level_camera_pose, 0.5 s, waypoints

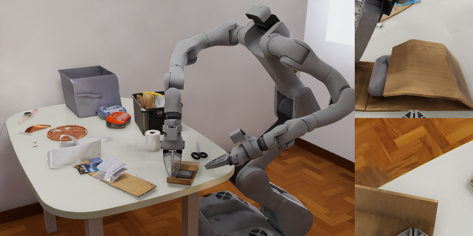R -21 818 1527, -1 90 -44, -100 0 1, 0. L 131 799 1592, -85 49 19, 22 0 98, 0. Camera 841, 0 34 94, 100 0 0
R495704632499590456400500501000 L533700648415549519522500598000

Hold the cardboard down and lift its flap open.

R495706632499590457400499501000 L531702648415550519522500598000
